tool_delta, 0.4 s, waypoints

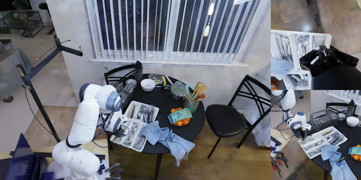R -154 1321 880, -4 100 4, -95 -5 31, 15. Camera 1399, 0 68 73, 100 0 0

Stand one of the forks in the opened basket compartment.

R514501472499503501485
